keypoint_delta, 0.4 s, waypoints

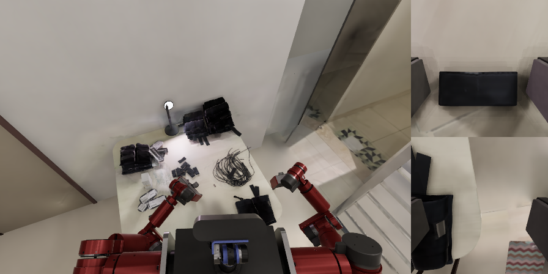R 389 1111 527, -4 98 17, 98 0 20, 77. L -96 1214 544, 31 91 28, 66 0 -75, 72. Camera 1232, -2 78 62, 100 3 0

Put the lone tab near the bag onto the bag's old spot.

R500500500495500499504500501 L501499501486501516515501484
